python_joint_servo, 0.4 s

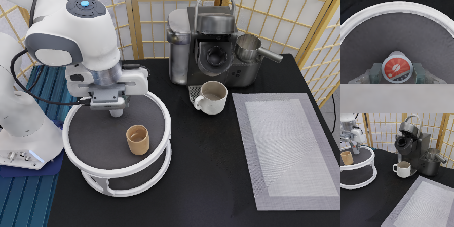R joints 0 -43 0 -175 1 132 135, 275 6 217, 0 0 -100, 100 0 0, 49. Camera 408 -444 785, 3 58 -81, 100 -5 0
arm.servo_j([0.009, -0.751, 0.007, -3.046, 0.016, 2.298, 2.354])
arm.gripper.move(0.049)

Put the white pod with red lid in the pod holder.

arm.servo_j([0.012, -0.818, 0.013, -2.962, 0.020, 2.144, 2.362])
arm.gripper.move(0.048)
